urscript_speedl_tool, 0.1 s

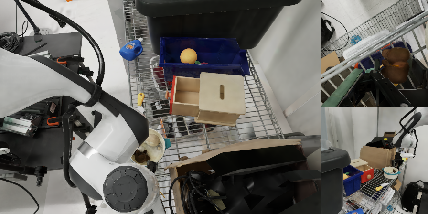R -44 689 71, 4 99 11, 36 -12 93, 53. Camera 713, -1 89 45, 100 1 0

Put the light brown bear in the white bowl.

speedl(in_tool([0.000, 0.000, 0.000, 0.00, 0.00, 0.00]), a=5)
rq_move(222)
